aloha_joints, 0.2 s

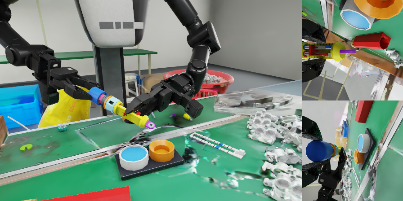R joints 56 -47 4 -128 165 12 -2, 262 -150 185, 74 59 -32, -63 77 -4, 46. L joints -21 36 -60 -85 139 27 -8, 365 -79 141, 33 -93 -16, 40 -1 91, 33. Camera 835 -222 366, -85 39 -34, 42 91 -2
[-0.359, 0.637, -1.042, -1.490, 2.423, 0.478, -0.131, 0.36, 0.982, -0.814, 0.077, -2.233, 2.876, 0.211, -0.039, 0.50]

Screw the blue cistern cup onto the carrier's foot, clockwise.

[-0.359, 0.637, -1.042, -1.490, 2.423, 0.478, -0.131, 0.18, 0.960, -0.831, 0.102, -2.228, 2.868, 0.207, -0.016, 0.32]
